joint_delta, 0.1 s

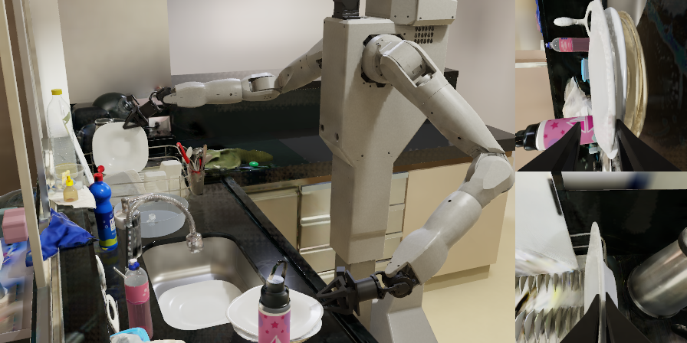R joints -35 -52 28 64 -54 -31 3, 795 -586 418, 84 -6 -55, -5 -100 3, 5. L joints -34 39 14 -83 -54 -21 -22, 421 588 224, 98 -11 -16, -16 1 -99, 35. Torso joints -67. Base. Camera 951 1693 1025, -29 -89 -34, -95 31 0

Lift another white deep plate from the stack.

R500502500484496509518495 L514501493508500500504501 B500500500
